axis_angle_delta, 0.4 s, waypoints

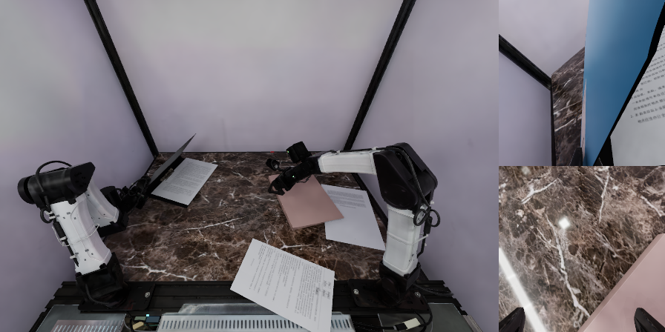R 389 -108 86, 27 55 -79, 81 -58 -13, 85. L 403 478 65, 97 -10 -24, -22 -78 -58, 5. Camera -165 3 675, 76 0 -65, 0 -100 -1

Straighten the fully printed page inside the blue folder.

right position: -3.0 -7.5 -0.8; rotation: -0.37 0.68 -0.63 15.3; gripper: 7.8
left position: -0.7 -0.5 -2.1; rotation: 0.74 0.54 -0.40 11.8; gripper: 1.3
